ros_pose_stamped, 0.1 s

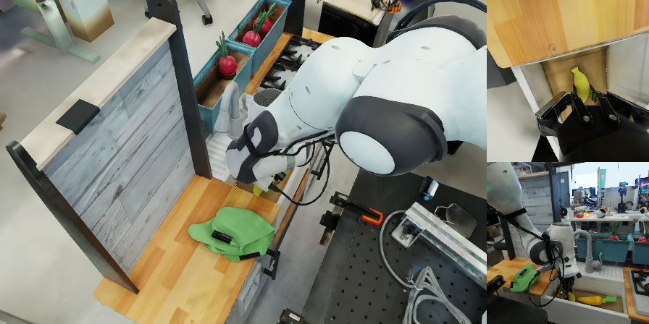R 577 -215 -68, 1 0 -100, 99 -14 1, 28. Camera 338 324 857, 28 -51 -81, -87 -48 0
pose: {position: {x: 0.5772, y: -0.2154, z: -0.0681}, orientation: {x: 0.755, y: 0.656, z: 0.003, w: 0.002}}
gripper: {position: 0.0283}

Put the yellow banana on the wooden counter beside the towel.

pose: {position: {x: 0.5725, y: -0.2144, z: -0.0117}, orientation: {x: 0.752, y: 0.659, z: 0.002, w: 0.001}}
gripper: {position: 0.0002}
